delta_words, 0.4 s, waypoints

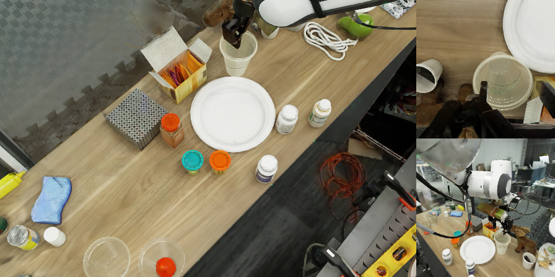R 89 813 633, 2 100 3, -70 4 -71, 58. Camera 989, 0 91 41, 100 0 0

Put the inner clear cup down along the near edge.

R left 6 down 12 away 17 tipnear 2 tipleft 1 open 1
